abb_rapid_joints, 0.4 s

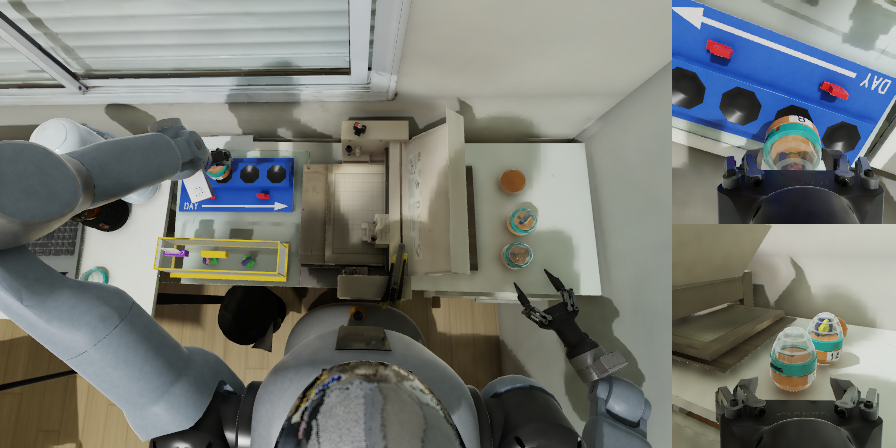R joints -121 65 67 99 39 22 -50, 229 -419 48, 87 38 -30, 40 -92 0, 79. L joints 106 64 -29 -102 6 -9 16, 507 366 93, 31 12 -94, -33 94 1, 64. Camera 145 9 1002, 22 5 -97, 1 -100 -5
T_ROB_R: MoveAbsJ [-121.1,65.3,67.0,98.6,38.6,21.8,-50.2], vmax, fine, tool0;
T_ROB_R: g_MoveTo 79.1;
T_ROB_L: MoveAbsJ [105.6,64.1,-29.2,-102.4,5.6,-8.9,15.6], vmax, fine, tool0;
T_ROB_L: g_MoveTo 63.9;

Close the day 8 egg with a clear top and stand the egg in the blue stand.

T_ROB_R: MoveAbsJ [-119.6,64.9,65.9,97.9,37.6,21.8,-49.6], vmax, fine, tool0;
T_ROB_R: g_MoveTo 80.3;
T_ROB_L: g_MoveTo 22.3;
